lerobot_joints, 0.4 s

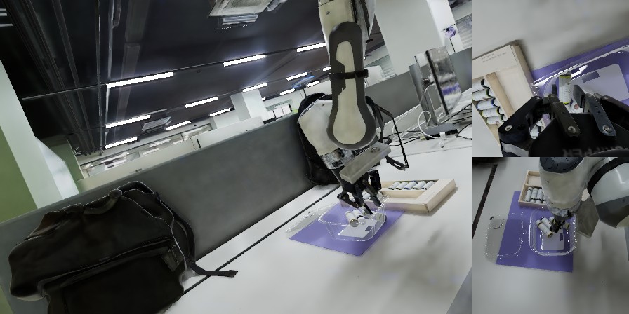R joints 7 28 -9 -132 -24 155 44, 490 -50 49, -7 -26 -96, 40 88 -26, 29. Camera 70 572 362, 85 -52 -5, -50 -79 -37
{"j1.pos": 7.0, "j2.pos": 28.2, "j3.pos": -8.6, "j4.pos": -132.5, "j5.pos": -23.9, "j6.pos": 155.1, "j7.pos": 44.3, "grip.pos": 35}

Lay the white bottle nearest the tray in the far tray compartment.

{"j1.pos": 21.6, "j2.pos": 32.7, "j3.pos": -24.2, "j4.pos": -136.6, "j5.pos": -40.4, "j6.pos": 171.4, "j7.pos": 62.7, "grip.pos": 35}
